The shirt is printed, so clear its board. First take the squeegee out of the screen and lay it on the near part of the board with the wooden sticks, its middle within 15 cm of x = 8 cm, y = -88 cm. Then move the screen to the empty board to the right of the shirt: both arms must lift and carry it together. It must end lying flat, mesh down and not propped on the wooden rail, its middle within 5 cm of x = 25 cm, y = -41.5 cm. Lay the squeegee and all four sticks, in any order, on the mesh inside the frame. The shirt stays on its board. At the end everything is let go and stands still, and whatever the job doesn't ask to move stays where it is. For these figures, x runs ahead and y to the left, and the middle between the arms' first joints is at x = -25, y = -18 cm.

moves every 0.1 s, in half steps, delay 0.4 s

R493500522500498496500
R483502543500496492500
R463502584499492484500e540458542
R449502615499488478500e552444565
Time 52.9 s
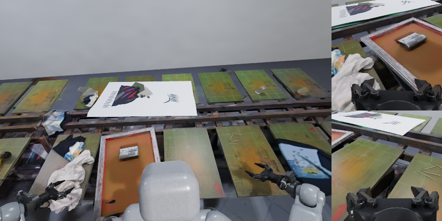C545 R632748369454555570583499556090e618725240 L350752341533559574590503457089e376718220

R432508624497484476500
R428508626499484476500
R420506623499484476500
R413504621500484474500
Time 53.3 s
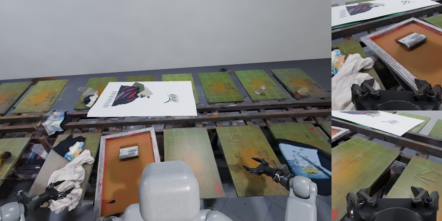C545 R629748381457558569582492557090e622721245 L350752341533559574590503457089e376718220

R401504612500484474500
R393506606500484474500
R382508597501482476500
R376508591503480478500
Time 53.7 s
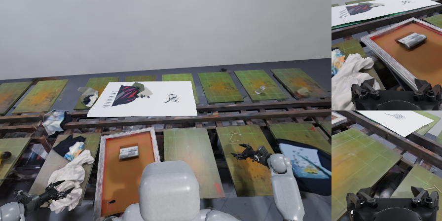C545 R616749406462565566575479563090e631712264 L350752341533559574590503457089e376718220

R371514576505480480500
R368516570507480482500
R362518556505478482500
R359518550505478480500
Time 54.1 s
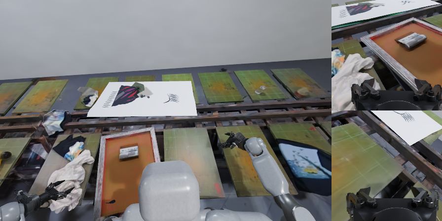C545 R597749427468570564564466569090e634702287 L350752341533559574590503457089e376718220

R353518539507480480500
R348520529507478482500
R347522513505478484500
R349520507507478484500
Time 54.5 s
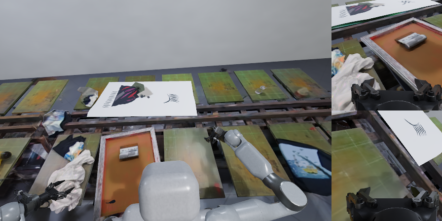C545 R572751441469570564550455574090e631694307 L350752341533559574590503457089e376718220

R344516499509476489500
R344516495510476493500
R347518485510476495500
R349522477510474495500e436476570
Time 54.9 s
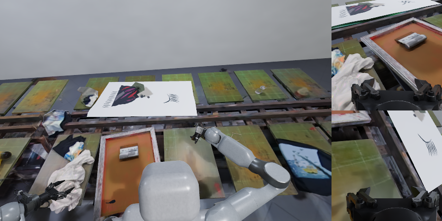C545 R545754447470570564534445576090e623688326 L350752341533559574590503457089e376718220

R352522467510474495500e432470566
R356520459512474493500
R357516447512474493490
R360524437510474493490
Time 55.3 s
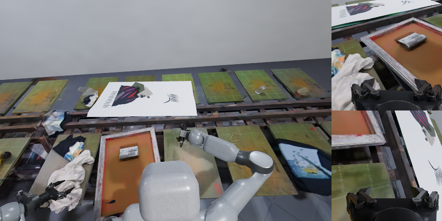C545 R515756447463567565520438576090e612687341 L350752341533559574590503457089e376718220

R362522430510474499485e427490550
R366522424510474505490e429490544
R375524414510474507487
R377522410508474506491
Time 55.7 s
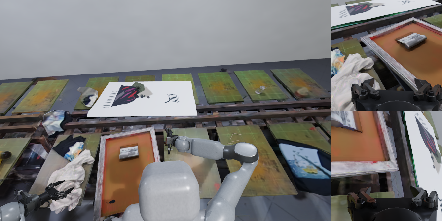C545 R491759441457563564507431572087e601684351 L350752341533559574590503457089e376718220

R380528405508474506487
R377522408509474509491e420512535
R375532412508474508487e410514535
R377540420508472506491
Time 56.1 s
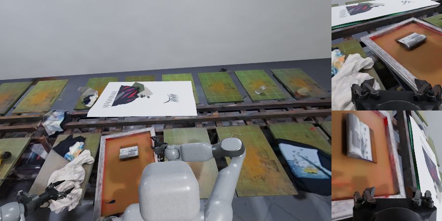C545 R462762426443556561496424565068e586684361 L350752341533559574590503457089e376718220

R395550452508478506494
R413558475506484504500
R442550492504490502500
R462534498502494502500
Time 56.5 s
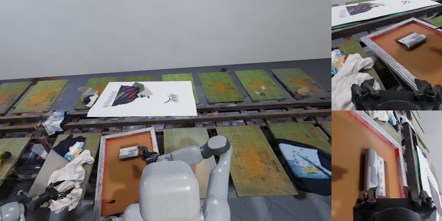C545 R438766409430548553490420559054e572688367 L350752341533559574590503457089e376718220

R484518501
R496508500
hold
hold
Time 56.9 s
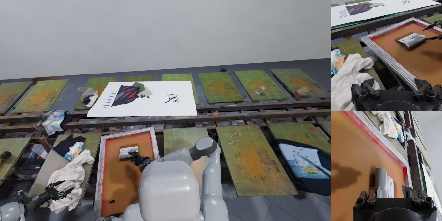C545 R423774405423543547487417554050e560695370 L350752341533559574590503457089e376718220

hold
R500518508500498500500
R501536516500494500500
R505550520
R507550522
R501538510e504540498
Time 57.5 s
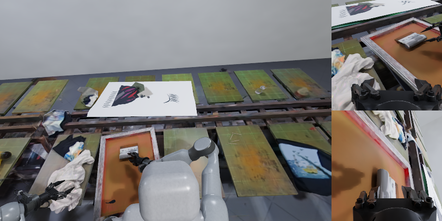C545 R421776405422542547487417554050e558698370 L350752341533559574590503457089e376718220

R500528502e508538496
R502514500
R504508502
R504508502
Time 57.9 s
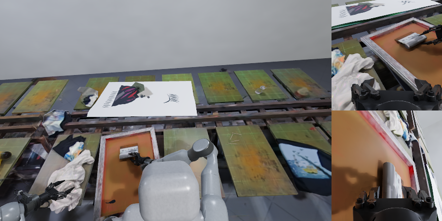C545 R422784408421543545485417553050e557701370 L350752341533559574590503457089e376718220

R504508502
R506508500
R504508500
R504508500
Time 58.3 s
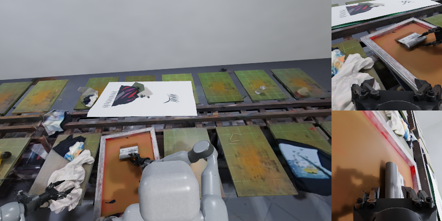C545 R421785408421542545486416553049e557705370 L350752341533559574590503457089e376718220

R504506500
R501502514498506498500
R498500526498510498500
R496502530500508498500
R494506526
R497510514e504520498
R500514500e508526496
R504518492498500500484
R505522490496500498484
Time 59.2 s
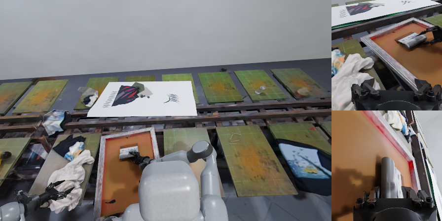C545 R421785413424543548487417554049e556706370 L350752341533559574590503457089e376718220

R504518492498500498460
R504512496498500498464
R504508498500500498469
R504506498500500498469e510514497
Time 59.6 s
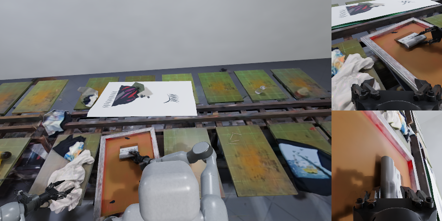C545 R420786414423542548488416554040e557709370 L350752341533559574590503457089e376718220

R504492498498500498469e514508497
R504478498
R500444498
R498414502
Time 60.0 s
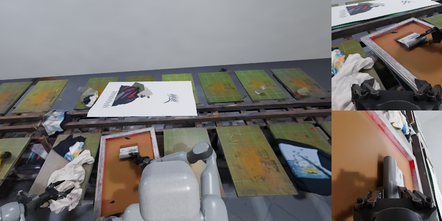C545 R420787413423543548487417554032e557709370 L350752341533559574590503457089e376718220

R492422506506498504490
R491452509506500504490
R496482504
R494484502
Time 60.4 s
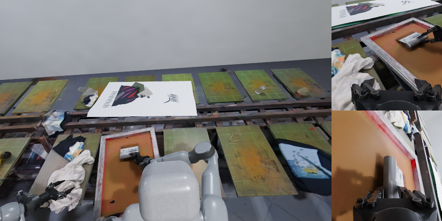C545 R422784412425546547485419556032e559708370 L350752341533559574590503457089e376718220

R492482502
R494482502
R496486502
R498492502
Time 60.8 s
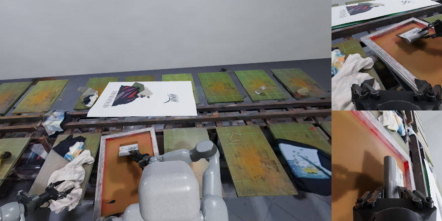C545 R422778413425545548486418556032e561705370 L350752341533559574590503457089e376718220

R498494504
R500496502
hold
hold
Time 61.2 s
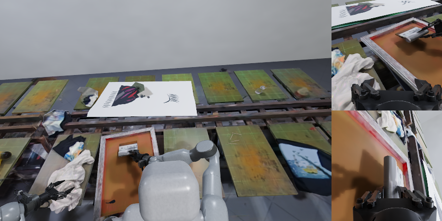C545 R421777413424544548487417555032e561705370 L350752341533559574590503457089e376718220

hold
hold
R520492497
R540482494500504500490
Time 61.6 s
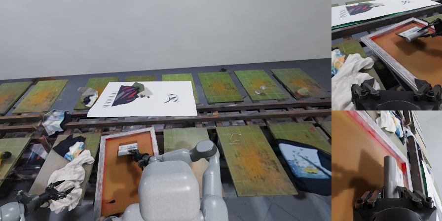C545 R421776413424544548487417555032e562704370 L350752341533559574590503457089e376718220

R590476497500510500490
R624476498500514500490
R648488509500518500490
R651500513498518500490
R655506515498518500490
R655504515498518500490e608472436
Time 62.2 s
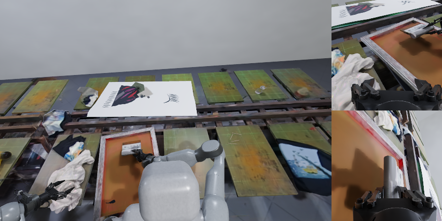C545 R432772412426543551489417555032e571702367 L350752341533559574590503457089e376718220

R653504513498516500490e603472428
R653502513500516498490
R656502511500518498490
R654502507498520500490
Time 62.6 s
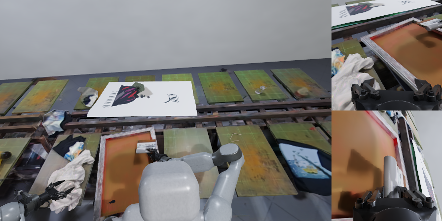C545 R461771414432543559496417555032e593698358 L350752341533559574590503457089e376718220

R654502501498520502490
R655502495498518502490
R655504487498518500490
R655502485500520500490
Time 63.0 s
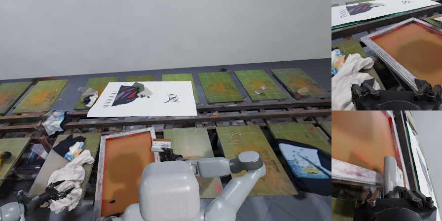C545 R490771416439543566501417555032e612694342 L350752341533559574590503457089e376718220

R654500479500520502490
R654502473498522502490
R654500467498522502490
R651498463500520502490
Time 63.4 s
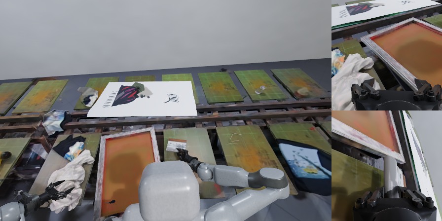C545 R519771415446544572507417555032e627695317 L350752341533559574590503457089e376718220

R651496459502522502490
R651500453500522502490
R650506445498522502490
R652506443500522502490
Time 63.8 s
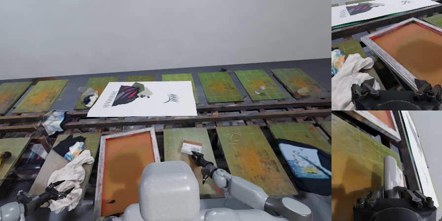C545 R547771409455544578512417554032e634701284 L350752341533559574590503457089e376718220

R648508441498520500490
R650508441498520500490
R648504441498520500490
R648508439498520500490
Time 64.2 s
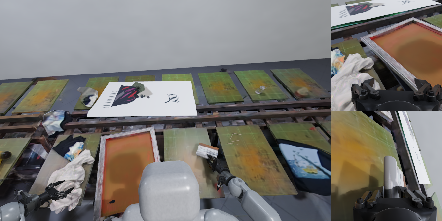C545 R575770400464542583520417551032e629705254 L350752341533559574590503457089e376718220

R644508441498518500490
R644510441498518500490e465502452
R638532446498518500490e474518468
R633552454500520500490
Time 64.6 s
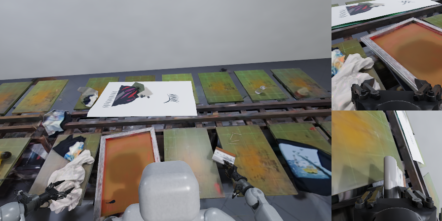C545 R603770389474542587526417549032e621703236 L350752341533559574590503457089e376718220

R598572468500514500490
R569580478498510502490
R535562490
R518540497
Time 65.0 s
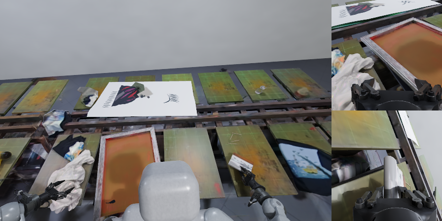C545 R630774378484543589531417546032e615703229 L350752341533559574590503457089e376718220

R506526500
R500524500
R496514502
R496510500
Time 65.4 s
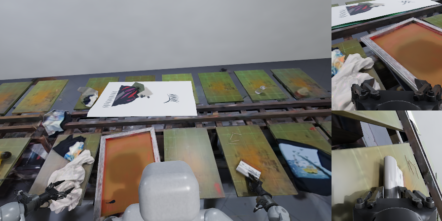C545 R643786374490544589534417544032e616708231 L350752341533559574590503457089e376718220

R496510496
R496510496
R496510496
R496510496
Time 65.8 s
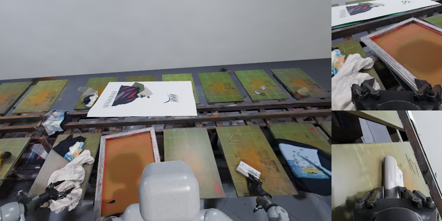C545 R644789375490543590534417543032e617710233 L350752341533559574590503457089e376718220

R496510496
R496510496
R498504498498500500514
R500500500498500500509
R502496502498500500517
R502498500496500500511
R489492485498500500508
R476488468
R474460462
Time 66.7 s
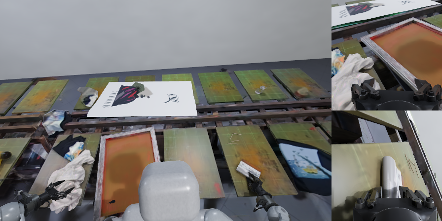C545 R644788375490542590534416543040e617709232 L350752341533559574590503457089e376718220

R476432464
R487448479
R499482488
R502500496
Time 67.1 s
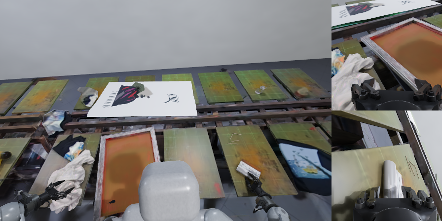C545 R641785372489543590534417544049e615707230 L350752341533559574590503457089e376718220

hold
hold
R484486501496494496500 L504504504502506508500
R466474506492488492500 L506506508501512516500
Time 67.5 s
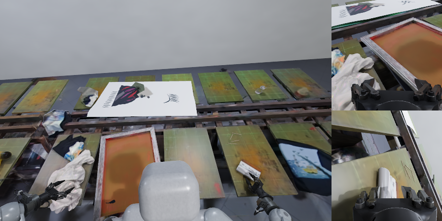C545 R639778369490543590534417544049e612703224 L350752341533559574590503457089e376718220

R425456515487472481500 L515514519502526530500
R393446522483462475500 L520518527504536540500e479464513
R376452531482454471500 L524522530505538544494e479460513
R372470528480452469500 L522522527503538546494
R366486530480450469500 L524520528503540544493
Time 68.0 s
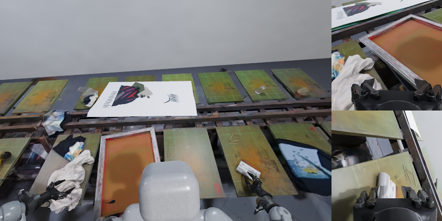C545 R634775370486548587527418549049e612699225 L350753342533561572587512451089e375717221

R360494532480450471500 L524518532505540544500
R358498531480450469506e559504592 L522520529505538544500
R356496533482450469506e561516612 L526522528505540544500
R351492537494454468506 L528522530505540546495
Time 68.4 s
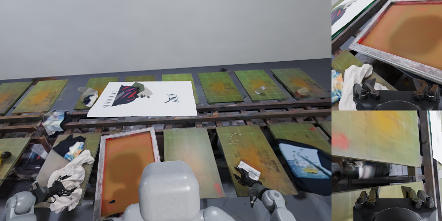C545 R610768375473564572493424564049e617691231 L353757348530569566562538432084e372712223

R349492539504456464500 L528524528503540546495
R344498529506456464500 L530522528503540544494
R342496528506456464500 L528522528503540544500
R340498526504454466500 L528524528503540544500
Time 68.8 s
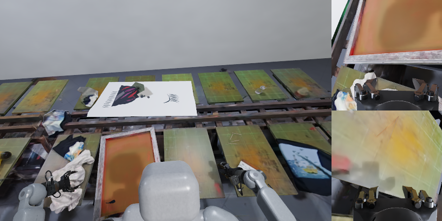C545 R583769380470580553456440566054e627691249 L355761354523575562525557421081e369710227

R336496528504454466500 L530524528505540544500
R338496530508456466506 L528526526505540542495
R334494530510456469506 L531526524503540542495
R336496528516458475506 L528528526503540544495
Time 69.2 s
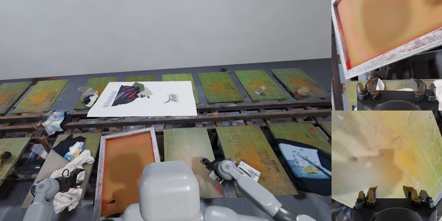C545 R557769386480585548426455549056e633696279 L357765360513580559483560422074e367708229

R338496528521462479500 L530530526503540544500
R344502523521464481500e380484657 L530534526501540544500
R344504521521462481500e367464642 L530536526503540544500
R356516525523464477500 L530538526503540542500
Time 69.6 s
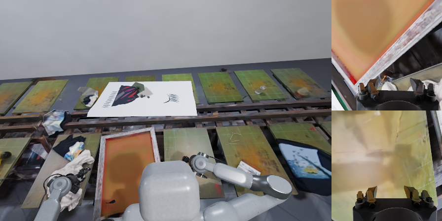C545 R528769392489587549407474525062e625702321 L360769366502580560443551435070e365706232

R360532526523466477500 L529540522501538542500
R381548515517472483500e367480578 L525534520502532536500
R403556508513478485500e384474557 L523532515502528530500
R441538510511484489500 L515524509501520520500
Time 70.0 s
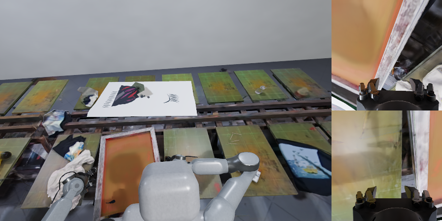C545 R500770397488580559401486498064e603701350 L364773373493577564414527457068e363704237

R460526504506490494500 L514518505499512512500
R484512503e471484510 L506508502500504506500
R494508500e482480507 L504506500
R500498504 L502504500
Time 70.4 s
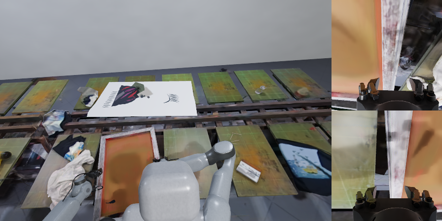C545 R479778401486574566402498481064e580698365 L368778378488573568403504478068e360701242

L502504500
hold
hold
hold
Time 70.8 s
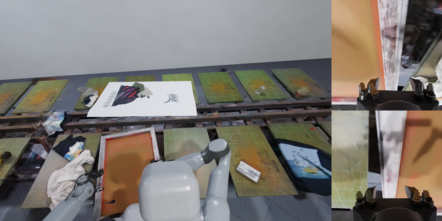C545 R475781401485573567402500478064e575697367 L369779379487572568402500481068e360700243

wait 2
R500510500 L504514500
R500522500 L508526500
R500542498e480496507 L506542498498502500495
R502554496e471496508 L502552498498502500495
R504540498500498496492 L498540498500500500489
R500522500500498496492 L498526498500500500491
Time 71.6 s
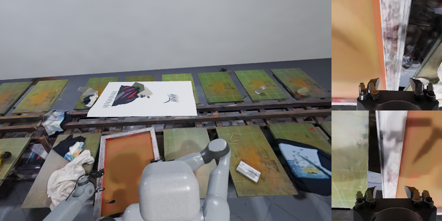C545 R475782401485572567402500478064e574696367 L370781379487572568402501481068e359700245

R498510498500500500460 L498510500500500502460
R498506498500500500460 L500502500500500502460
R500504498500500500460e494494502 L500498500500500500460
R500504496500498500460e494494502 L500498500500502500460
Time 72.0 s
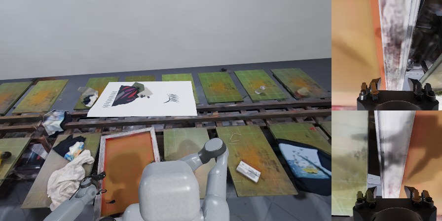C545 R476790401485572567403501478060e571696368 L370789379488572568402501481059e358699249

R500504496500498500460 L500498500500502500460
R500504496500498500460 L500498500500500500460
R498492496 L500488500
R498480496 L500476500
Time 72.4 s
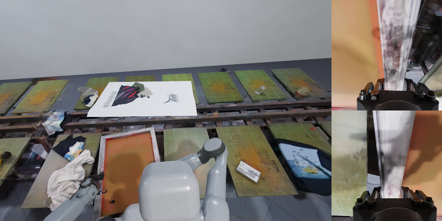C545 R475790402485572568402501478040e570696368 L370790379488572568402501481041e357699250

R498452498 L500450502
R496428504e500436496 L498424508
R493442510e496446496 L495438516506500502490
R493466512 L495464516508500502490
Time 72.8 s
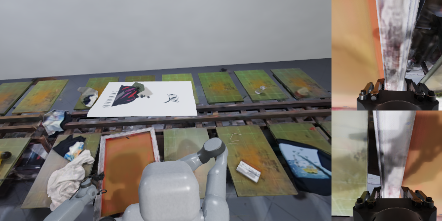C545 R476790401485572567403501478040e570695368 L371790378488573567402501481041e358699249

R496488504 L496486508
R496490502 L496488506
R496494502 L496490506
R496494502 L496490506
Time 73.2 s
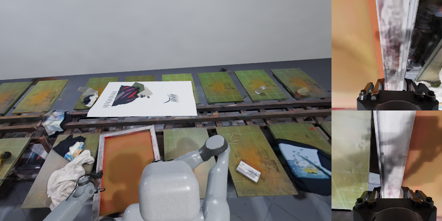C545 R476782401485573567403501478040e571688367 L371782378488574567402501482041e359700244

R496496502 L496492506
R496496500 L498492506
R496498500 L498494504
L498496502
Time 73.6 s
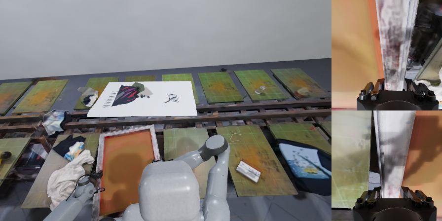C545 R476781401485573567403501477040e571687367 L371781378488573567402501482041e359700244

hold
hold
hold
R508478500 L508478504
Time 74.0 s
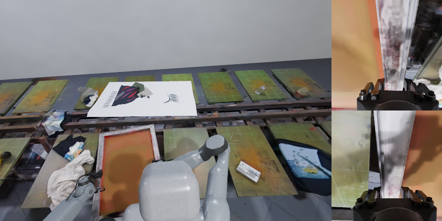C545 R476781401485572568403501478040e571686367 L371781378488573568402501482041e359700244

R520458501500502500490 L518458507
R548450505e545446477 L545450515
R568456506500502500490e564442466 L567456518500502498490
R602476510500504498490 L599476526500506498490
R619492513500506498490 L616492531500508500490
R636504508498508500490 L630504530498510500490
R638504508498508500490 L635506528498510498490
